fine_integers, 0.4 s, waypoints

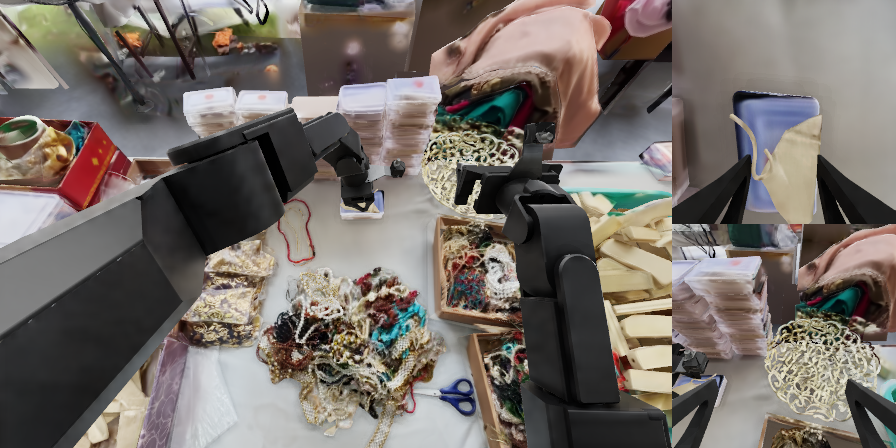R 549 -231 252, 91 1 -42, 1 -100 0, 99. L 625 -31 54, 0 -25 -97, -100 -1 0, 50. Base. Camera 213 25 648, 50 1 -87, 0 -100 -1
54903,-23081,25218,-26414,-127,-16983,9934,62471,-3136,5436,21009,-20703,2709,4988,0,0,0

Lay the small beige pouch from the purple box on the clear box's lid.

54902,-23081,25206,-26423,-125,-16971,9934,62490,-3211,5494,20931,-20790,2704,6765,0,0,6
